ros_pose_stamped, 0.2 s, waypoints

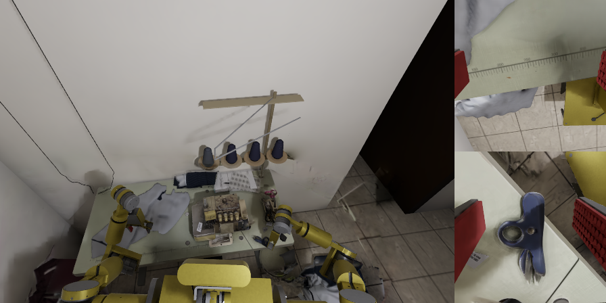R 404 -271 68, 1 0 -100, -85 52 -1, 64. L 402 435 165, -2 1 -100, -3 -100 -1, 83. Camera -104 -35 1294, 70 2 -72, 3 -100 0
right_pose: {position: {x: 0.4045, y: -0.2710, z: 0.0685}, orientation: {x: -0.488, y: 0.873, z: -0.003, w: 0.003}}
right_gripper: {position: 0.0635}
left_pose: {position: {x: 0.4019, y: 0.4347, z: 0.1648}, orientation: {x: -1.000, y: 0.015, z: 0.010, w: 0.006}}
left_gripper: {position: 0.0830}

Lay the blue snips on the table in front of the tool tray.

right_pose: {position: {x: 0.4024, y: -0.2706, z: 0.0170}, orientation: {x: -0.488, y: 0.873, z: -0.003, w: 0.000}}
right_gripper: {position: 0.0652}
left_pose: {position: {x: 0.4020, y: 0.4346, z: 0.1650}, orientation: {x: -1.000, y: 0.015, z: 0.010, w: 0.006}}
